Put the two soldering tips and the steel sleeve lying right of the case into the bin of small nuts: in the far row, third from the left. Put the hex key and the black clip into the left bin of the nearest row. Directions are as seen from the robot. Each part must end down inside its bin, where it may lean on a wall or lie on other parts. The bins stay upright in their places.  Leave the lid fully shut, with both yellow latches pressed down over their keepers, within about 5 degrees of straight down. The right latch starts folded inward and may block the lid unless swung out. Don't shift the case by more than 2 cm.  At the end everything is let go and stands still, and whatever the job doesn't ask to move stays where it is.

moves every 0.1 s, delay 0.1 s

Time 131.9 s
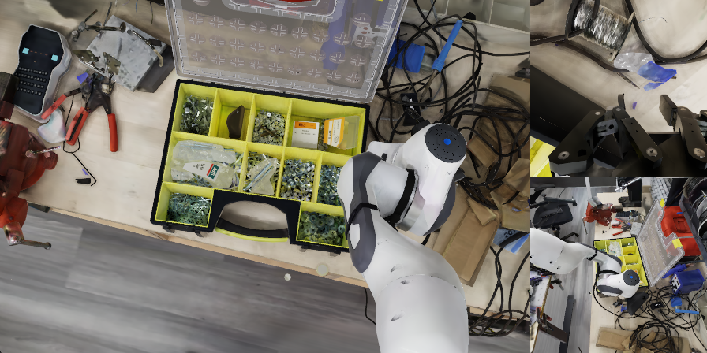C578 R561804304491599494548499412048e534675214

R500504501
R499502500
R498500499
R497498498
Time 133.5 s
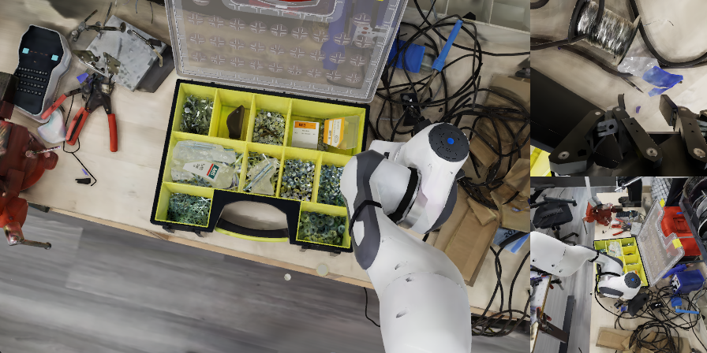C578 R561806305489599495548501412048e536677215

R502520501501502497500
R502519502501502497500
R502518503501502497500
R502516503501501497500
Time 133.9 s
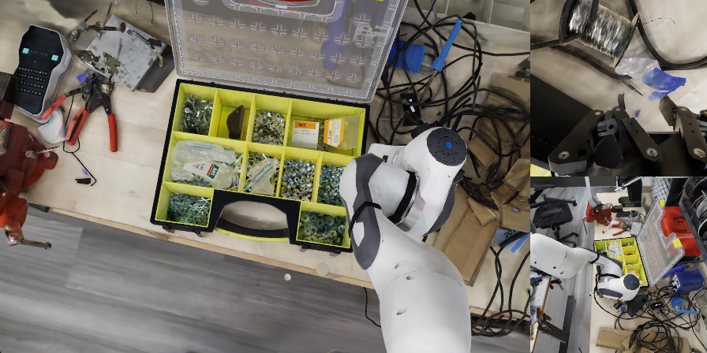C578 R561810304489599495547501412048e536678215

R502515503501501497500
R502514502501501497500
R502514501500501497500
R502512502501501497500
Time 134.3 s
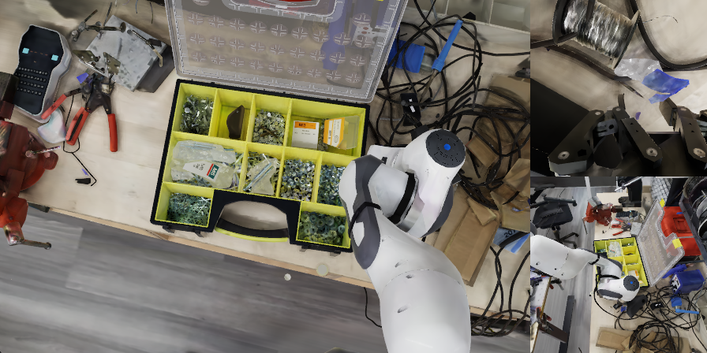C578 R561811304488599495547501412048e537679216

R502511502501501497500
R502510503501501497500
R502509503501501497500
R502509503501501497500
R502509503501501497500
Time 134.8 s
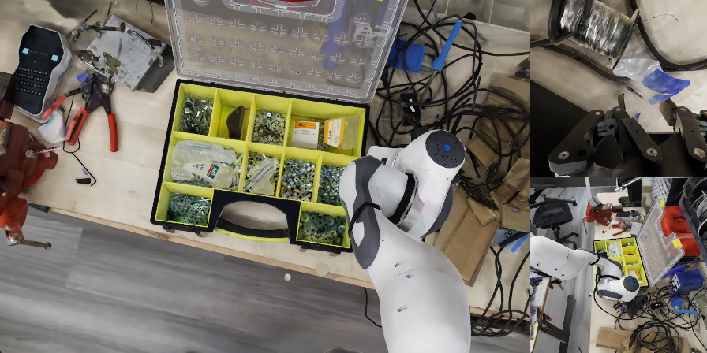C578 R561812304488599495547501412048e537679216

R502508502501501497500
R501506501
R501503500
hold
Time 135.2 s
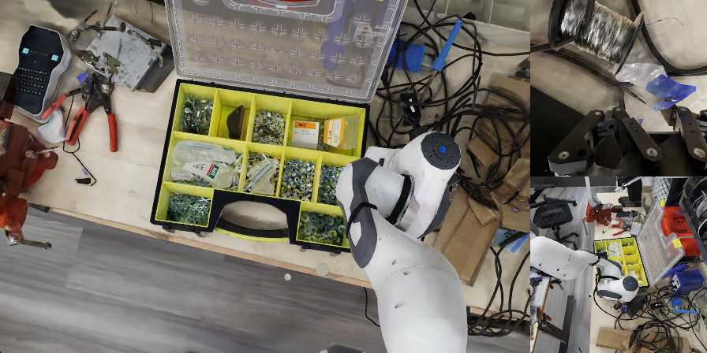C578 R561814305490599496547501412048e536680217

hold
hold
hold
R500499498499500500460
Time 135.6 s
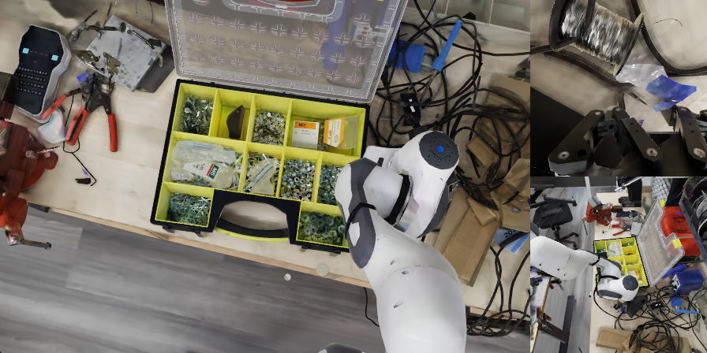C578 R561814305491600496546500411048e536680217

R500497498499500500460
R500498498499500500460
R499499498499500500466
R499500497499500500476
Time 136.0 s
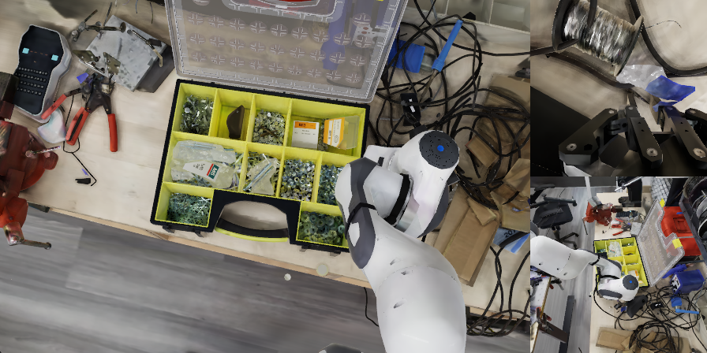C578 R562814305492600496546500411019e536680217

R499500497499500501486
R499499494
R498497491
R497497486
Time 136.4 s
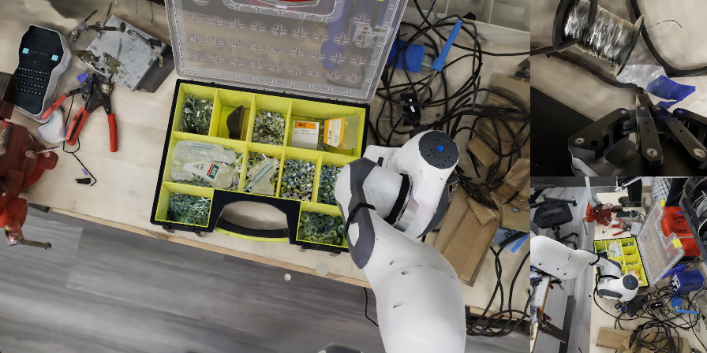C578 R562814305492600496546500411002e536680217

R496496481
R495496478
R494495476
R494493476
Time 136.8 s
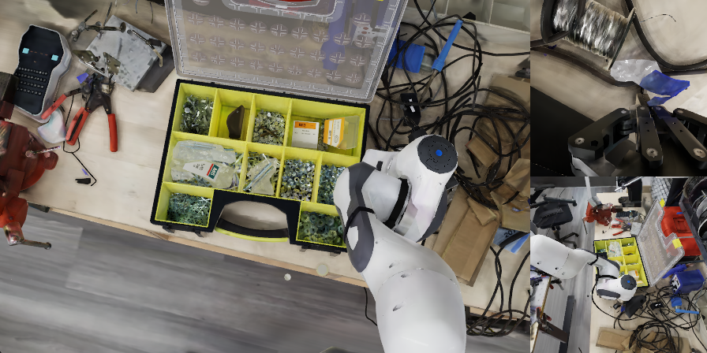C578 R561814303492600496546500411002e536678216

R494490477
R495481482
R496472488
R496459494501502501498
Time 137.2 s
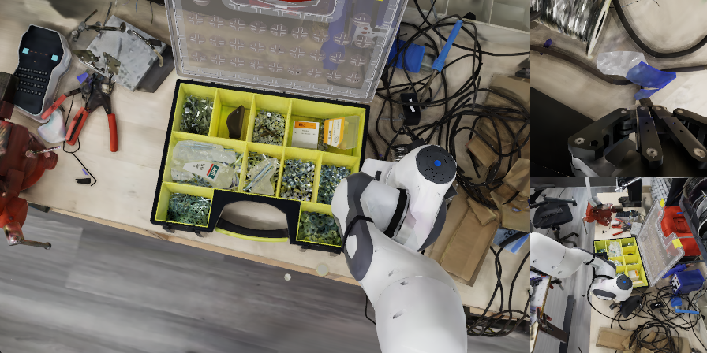C578 R560813298492600495546499411002e535675213

R496448496501505501498
R490428498500510501498
R484413500500515501498
R466411512500517500498
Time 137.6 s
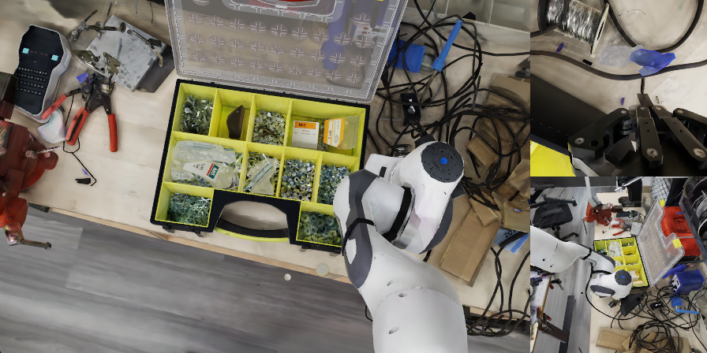C578 R561801299494600497541499409002e531669209

R450416522500519500498
R432440533499519500498
R421462543499519500498
R418480551499519500498
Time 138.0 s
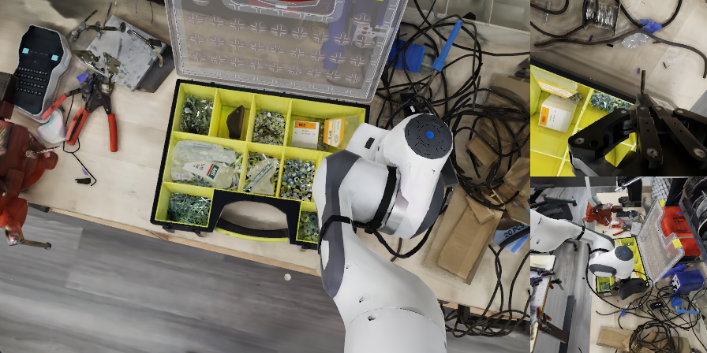C578 R549779306497600500523500403002e522661204

R421491555499519500498
R426496558498519500498
R430498561498520499498
R432501563498520499498
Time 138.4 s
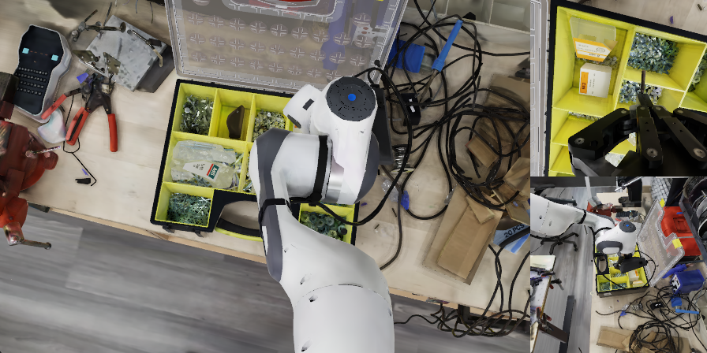C578 R523775320498600501504501400002e515663210

R433504564498520498498
R445519557499515499498
R457534550499511499498
R477550535499507500498
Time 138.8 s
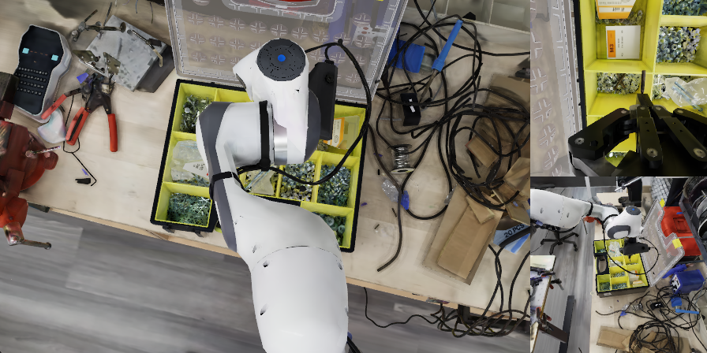C578 R501778335500600502486502401002e508672221

R493559524498504500498
R502553517
R504544514
R503531511
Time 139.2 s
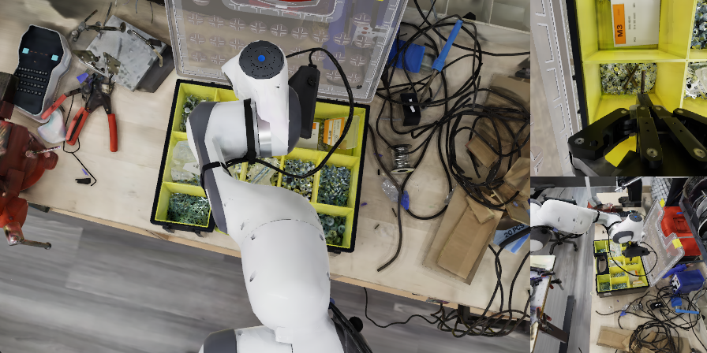C578 R497795340501600500482500402002e506683229

R500521509
R499510508
R499503508
R500498508
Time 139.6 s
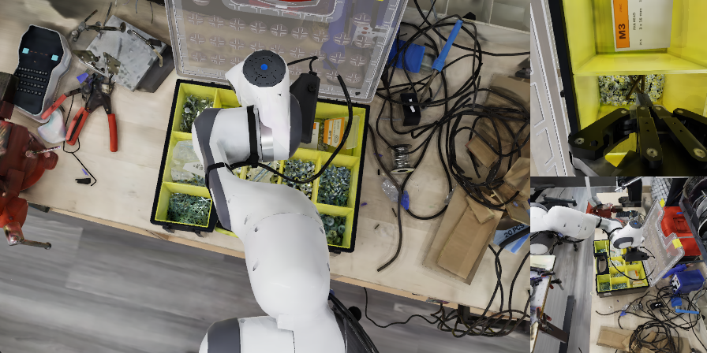C578 R497803340501600500482500402002e506688231

R500497508
R501497508
R501498506
R500500504
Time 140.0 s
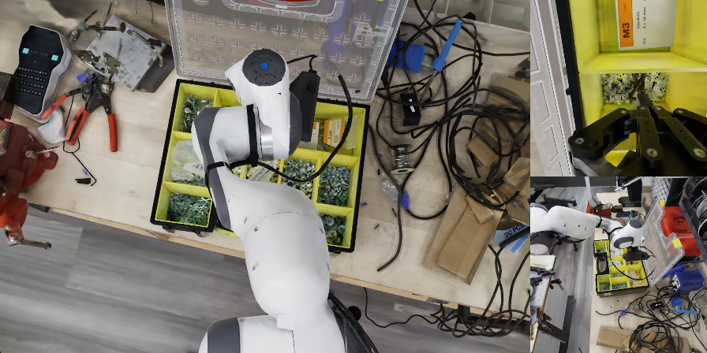C578 R497802341501600501482501402002e506688231

hold
hold
R500500498
R501499498
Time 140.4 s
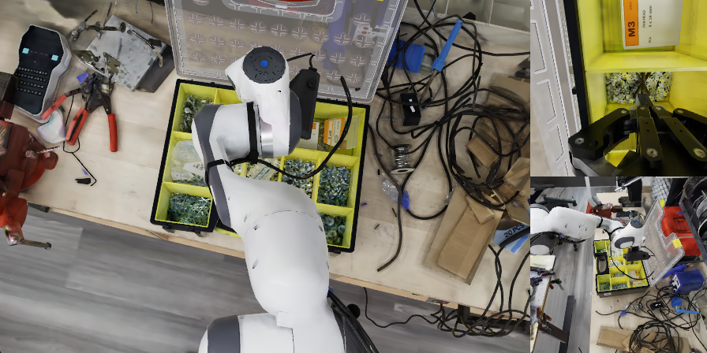C578 R497803342501600501482501402002e506689232

R501499498
R501499498
hold
hold
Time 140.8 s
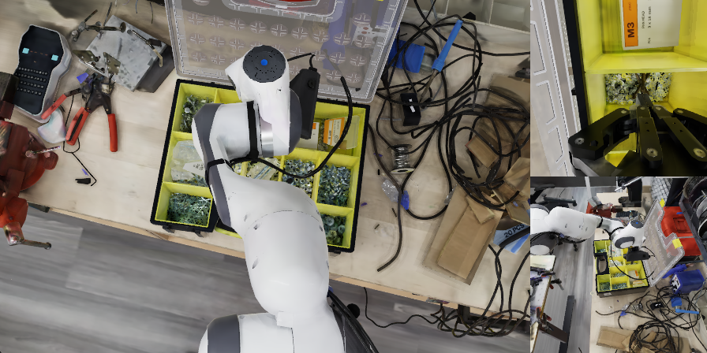C578 R497803342501600501482501402002e506690232

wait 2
R500500499499500500514
R500500499499500500511
R500491499499500500509
R500482500
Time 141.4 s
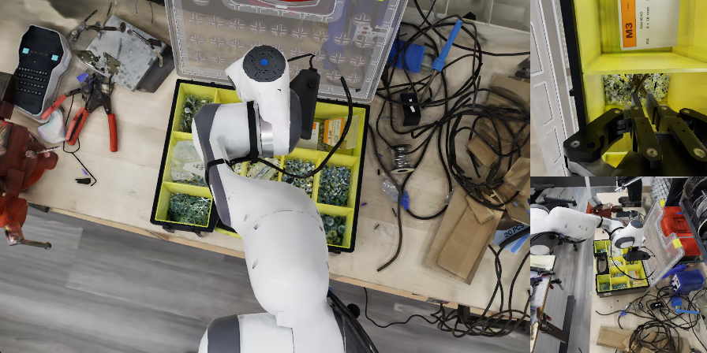C578 R498803342501600500482500402014e506689232

R499458500500501500500
R498436500500503500500
R478426495500507501500
R458424491500510501500
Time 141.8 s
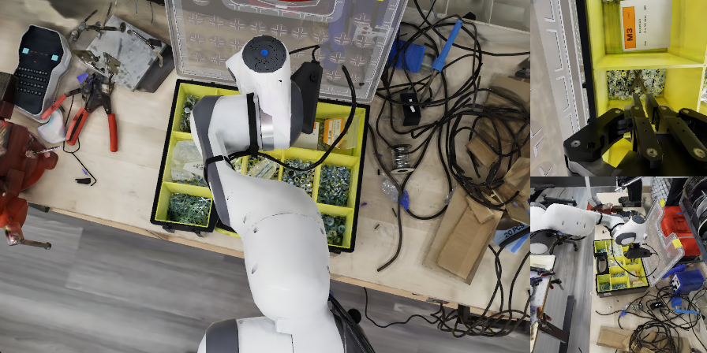C578 R498793343502600500480500402013e505686230

R430448484500512502510
R413472480499513502510
R404493477499514502507
R404504475499515502500
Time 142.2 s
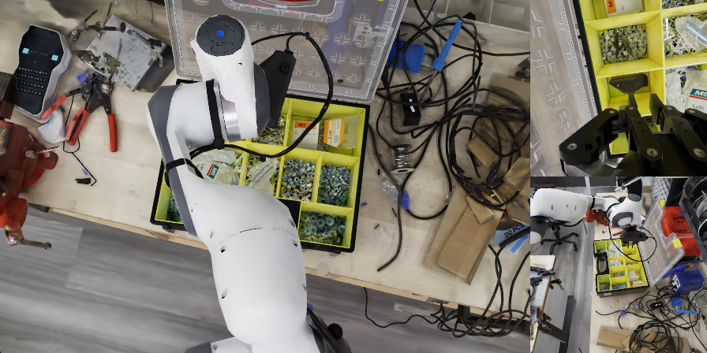C578 R480776341502600501469502405023e499679226

R407506476499515502500
R411504478500515502500
R413503481500515502500
R413503483500515502500
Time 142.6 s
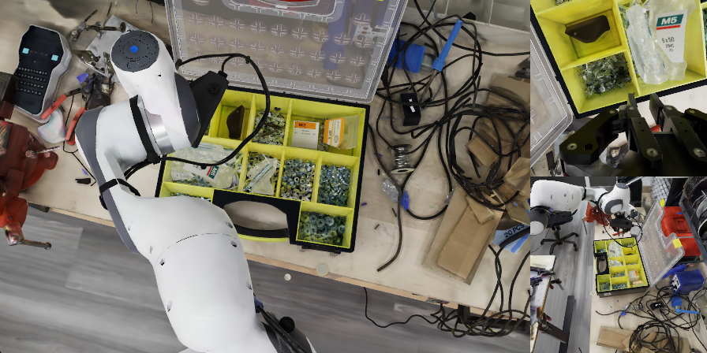C578 R450776334502600500455501410023e488679225

R412503486500515502500
R410504489500515501500
R409507491500515501500
R408509493500515501500
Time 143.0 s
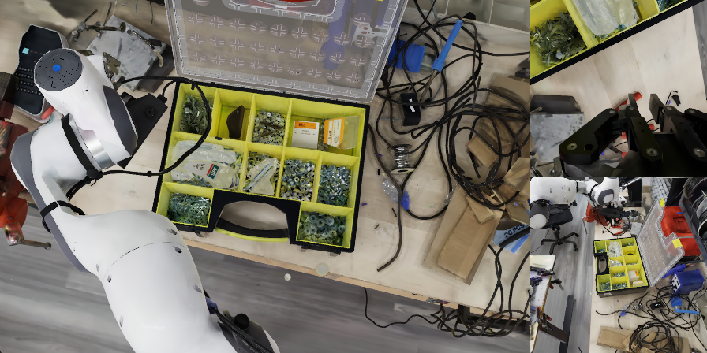C578 R423776328502600500443501418023e477682224

R417529496500515501500
R427548498500515501500
R451569503500514501500
R472582507500512502500
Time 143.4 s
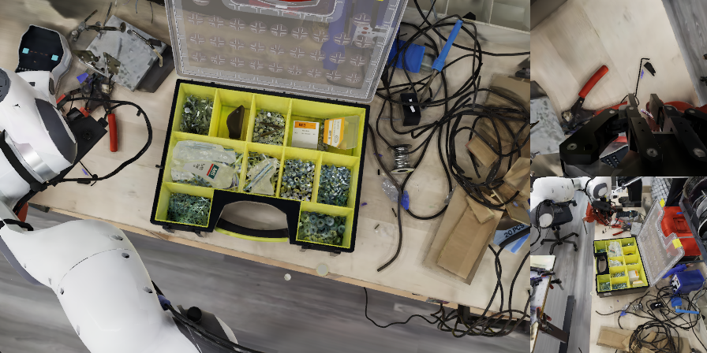C578 R398783323502600500432501427023e465693225

R488571511500509502500
R495555513501505503500
R496529513501503503500
R494511511502502503500
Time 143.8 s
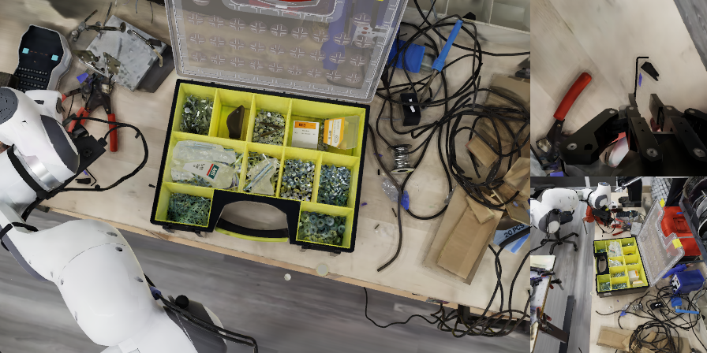C578 R395804323503600498426501433023e460707227

R493501509502501503500
R494499507501501503500
R494501505
R495503503
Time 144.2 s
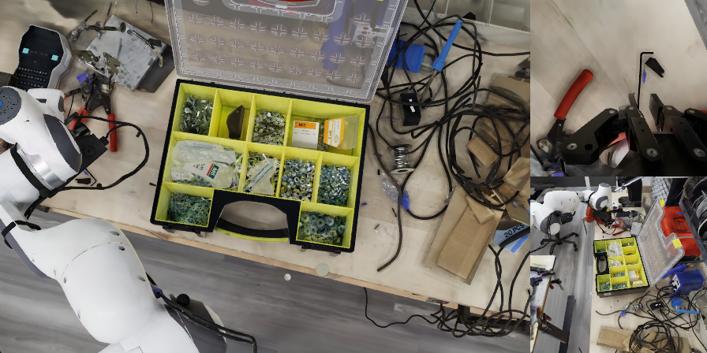C578 R394804325503600499425501433023e460710228

R496504501
R496504500
R497502500
R498500501
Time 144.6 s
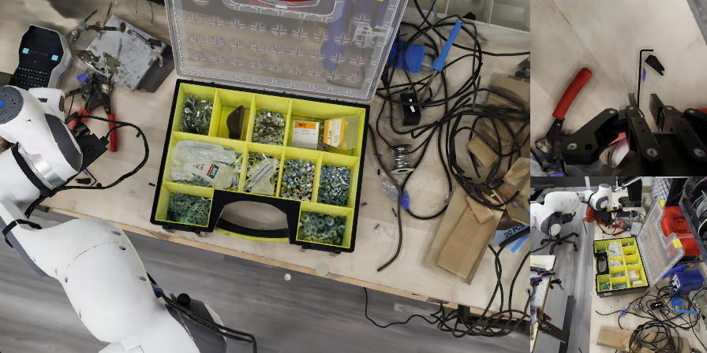C578 R394805325501600499425500434023e460711228

hold
hold
hold
hold
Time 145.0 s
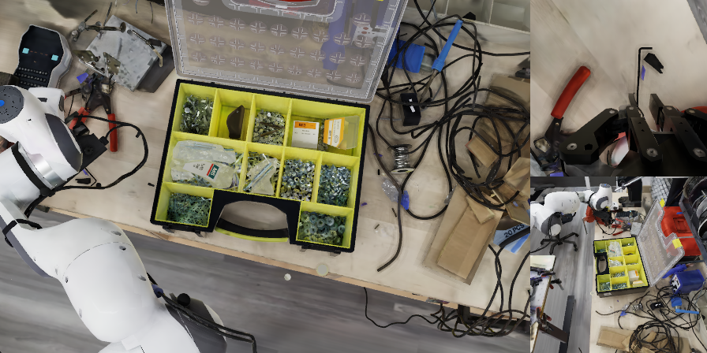C578 R393805325500600499425500434023e460712228

hold
R500506501
R499512502501499501500
R499516503
R499519502
R500516501
R500513501
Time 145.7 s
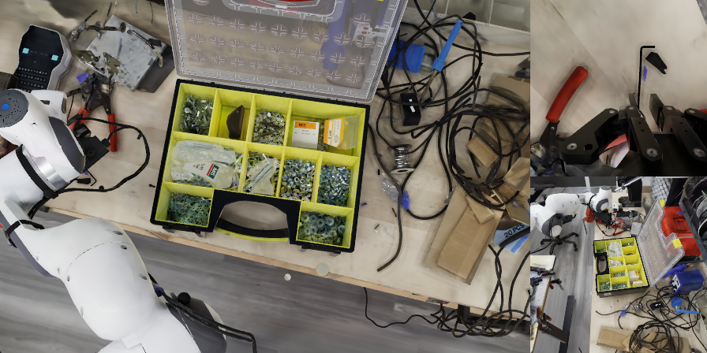C578 R393809325500600500425500434023e460714228

R500509502
R500506502
R500505502
R500505502
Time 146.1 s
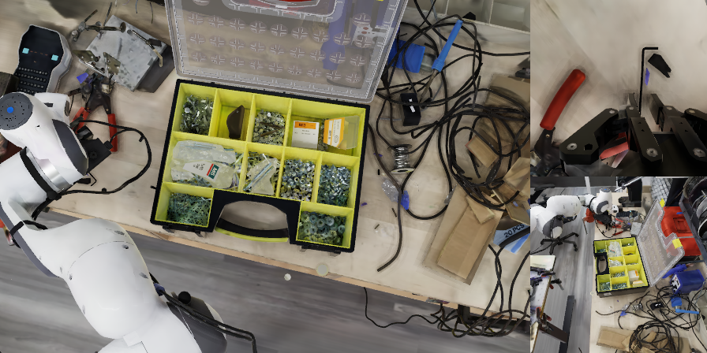C578 R393812325499600500425499434023e459716228

R500505502
R500505502
R501505500
R502505499500499499500
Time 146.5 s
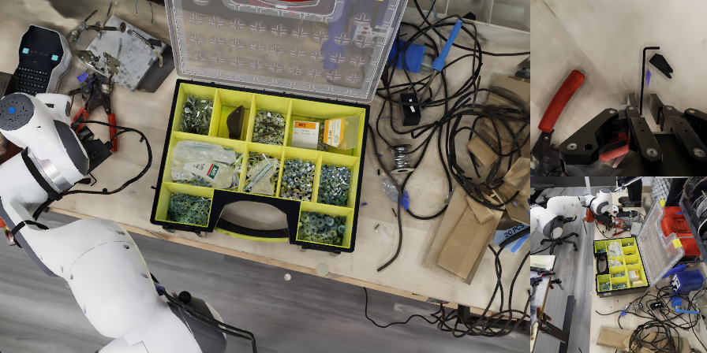C578 R393814326499600500424499434023e459717228

R502505498
R502505498
R502505498
R502505498
R502505498
R502505498
R502505498
R502505498
R502505498
R502505498
R502505498
R502505498
R502505498
R502500498499499499477
R502495498499499499477
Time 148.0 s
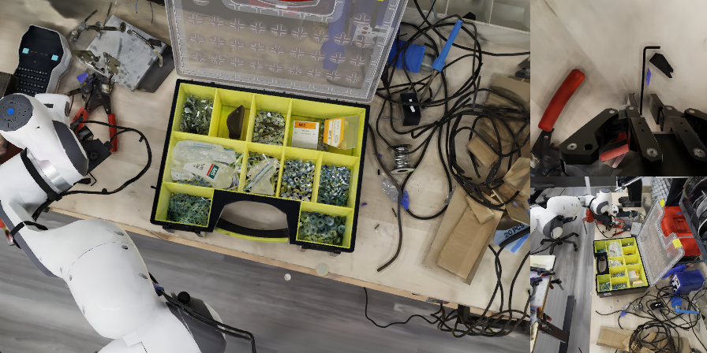C578 R393814326500600500425500434021e459717228

R502496498499499499481
R501496497499499499491
R503487495
R506479493
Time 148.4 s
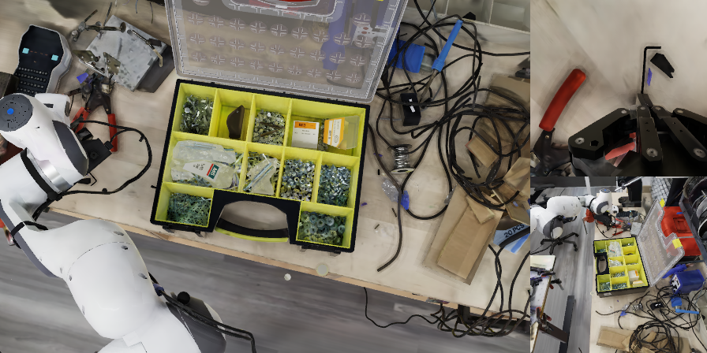C578 R393814326500600500425500434002e459717228

R507471492
R508465491
R508459491499499500499
R508456491
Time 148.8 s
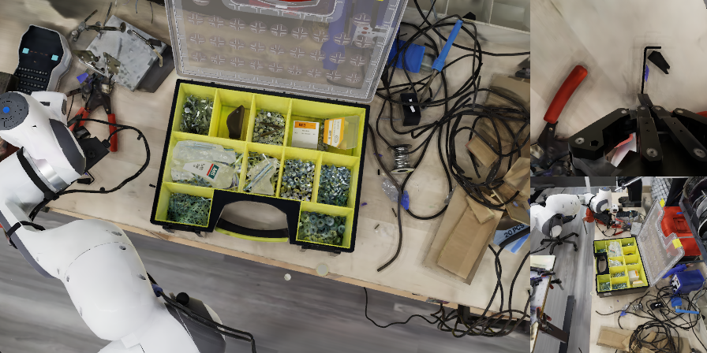C578 R392809326500600501425501434002e459713228

R511441490502498503499
R513427488504498506499
R529417481506497509499
R545412470507496510499
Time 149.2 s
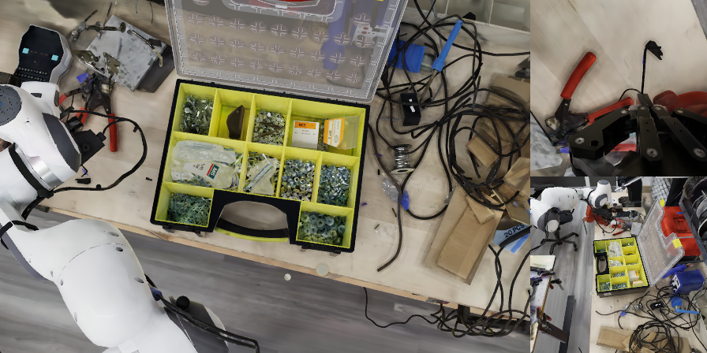C578 R392795329495600507425501434002e462702226

R569429455507495510499
R590458434505494508499
R606502411502493505499
R615533398502492505499e565413429
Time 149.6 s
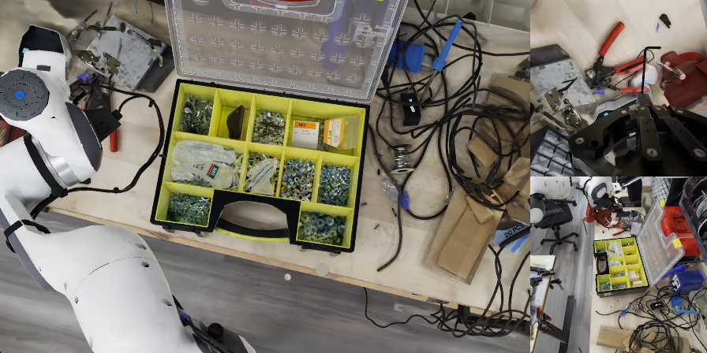C578 R402762336480595523426501433002e475677219

R623546392503492506499e562423426
R630546388504492506499e558431422
R628552389504493504499e550444429
R621559390504493501499e540456439
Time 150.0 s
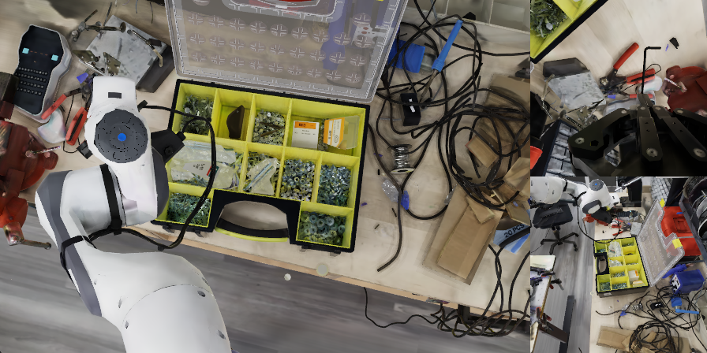C578 R426763327466589530429497429002e489662209

R590571405502495497499
R557566434503496496499
R524550462503496496499
R503537481503496497499
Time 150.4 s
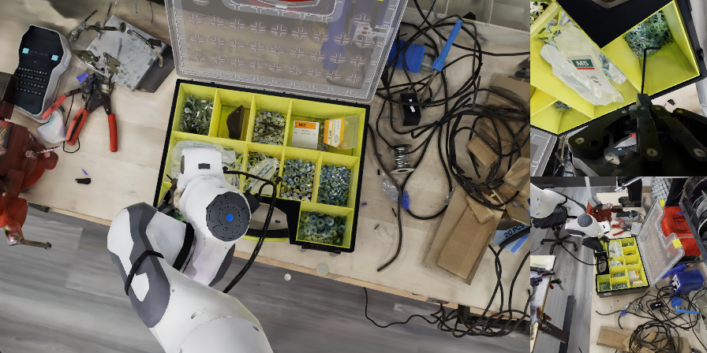C578 R454784305465588530430497428001e500655202

R494526491502496498499
R493520495502497499499
R494510497502497500499
R495502499502497500499
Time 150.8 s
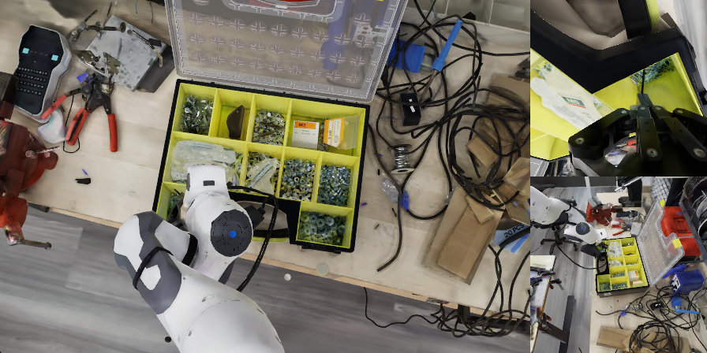C578 R455795301466589530431498427001e502659207

R495495501502497500499
R494491502502497500499
R494490502502497500499
R494491502502497500499
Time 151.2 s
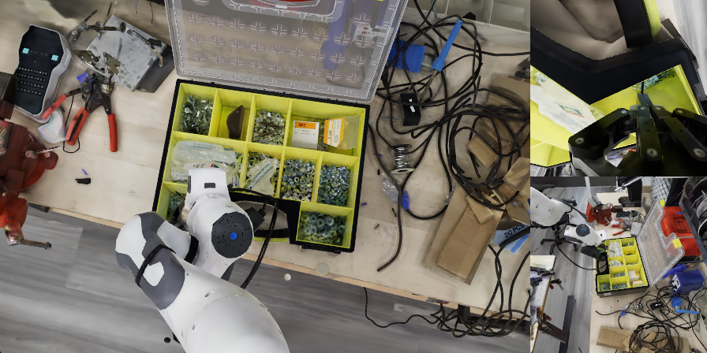C578 R455797301466589530432498427001e503660209

R495492501
R497493500
R500495499
R501497498
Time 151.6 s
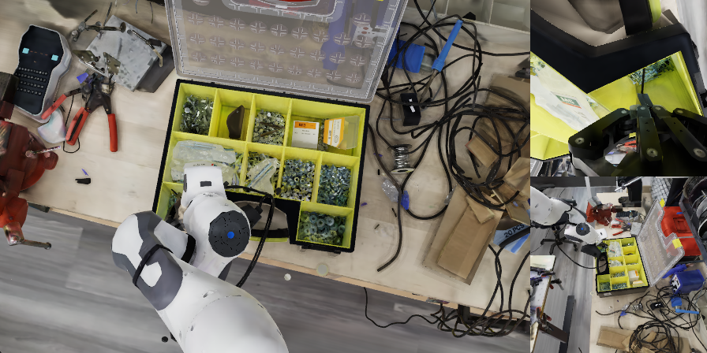C578 R454795301465589531433499426001e502660208

R502498498
R501499497
R501500496
R501501496
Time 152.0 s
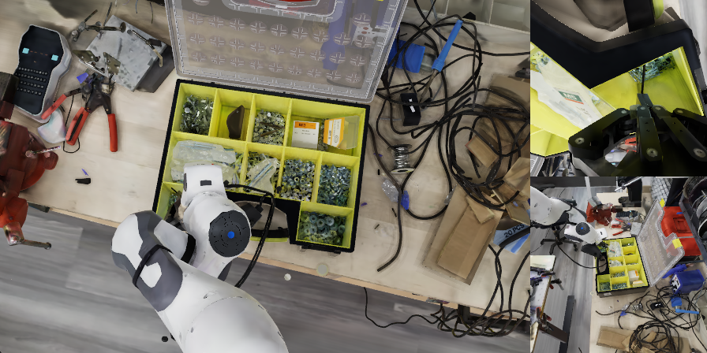C578 R454794302465588531433500426001e503660208

R501501496
R500501496
R500501497
hold
hold
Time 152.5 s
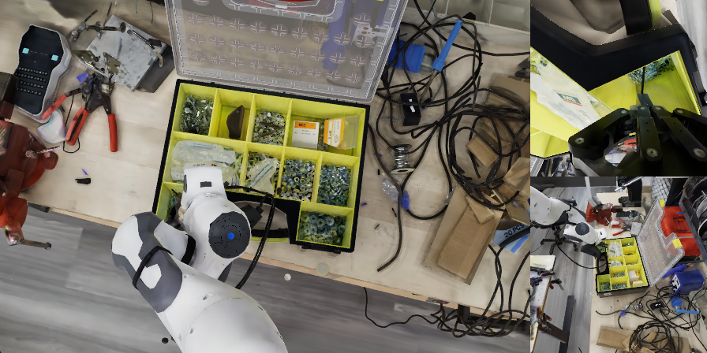C578 R454794301466589531433500425001e502660208

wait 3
R500506501
R500512501
R500512501
R500512502
R499510504500501501514
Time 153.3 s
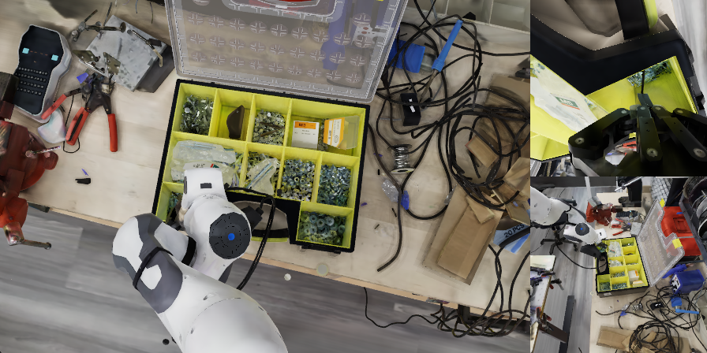C578 R454795300465589530434499425001e503660208

R499508505501501501508
R499498505501501500505
R498490505
R497467505501495498500
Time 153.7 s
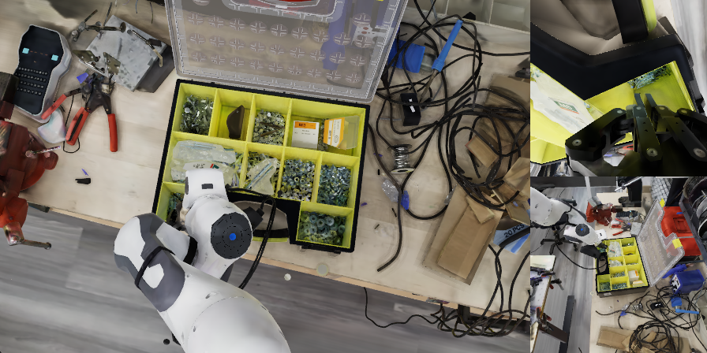C578 R454796300465589529433499425009e503660208

R495444505500491495500
R473436508499483491500
R452435511498478488500
R428455513497475486520
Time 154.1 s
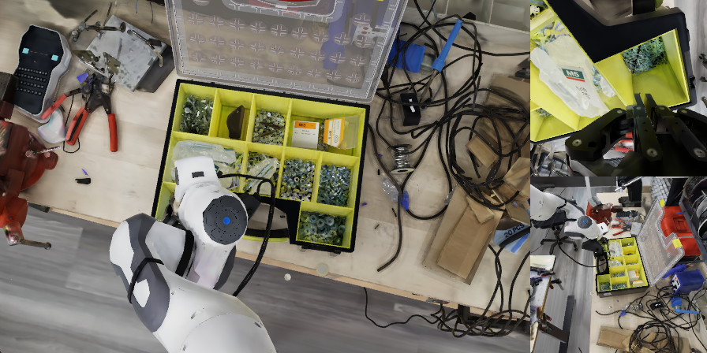C578 R451785301467591524444502417009e499656202

R415477517497474486520
R410495522496474486517
R409507527496473486507
R409516533496473486500
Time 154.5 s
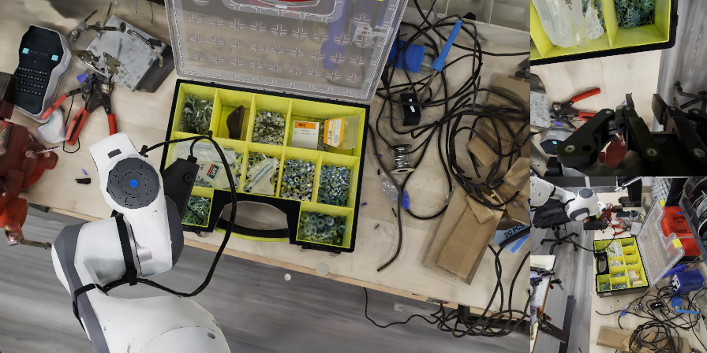C578 R428773301477596514472507404030e490656200

R408521536496473486500
R416541536495473486500
R424559534495472486500
R446578529496475488500
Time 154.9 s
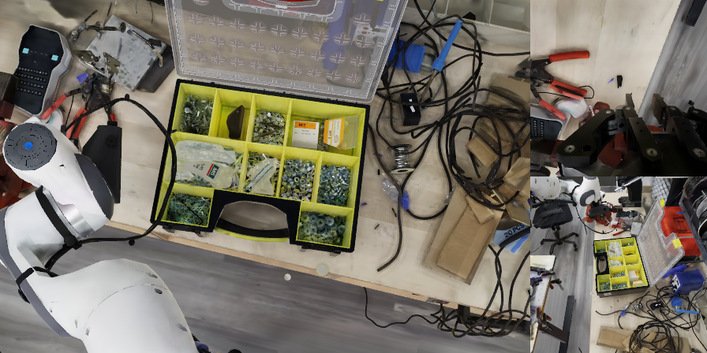C578 R405777305490599505503505400029e479668213

R465590525497477490500
R480579520498485494500
R488561517499491497500
R490535514499495499500
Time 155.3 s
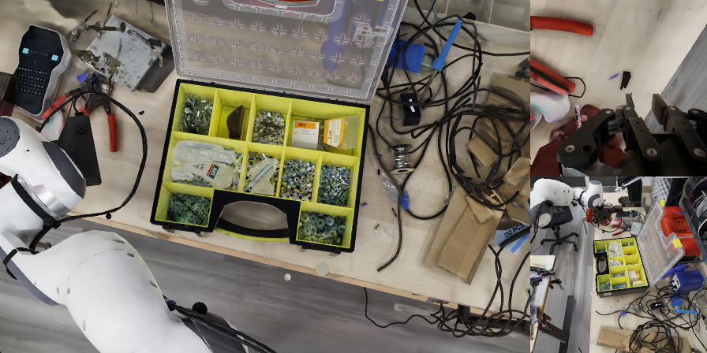C578 R396798309500600500522500403029e469687224

R490516511500497500500
R490506508
R491504505
R491506503
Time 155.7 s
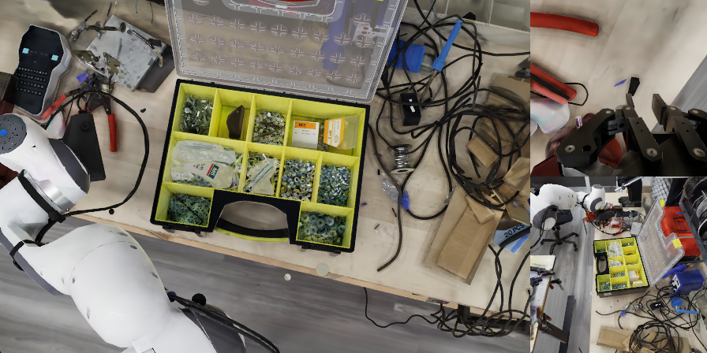C578 R396803311500600500524499403029e467693226

R492508501
R492509501
R494508501
R497505501
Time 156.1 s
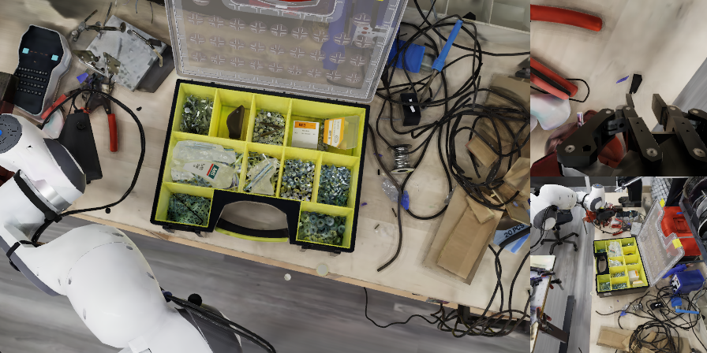C578 R394804311501600500526500403029e466695226

hold
R501498501
R501497500
R500497499
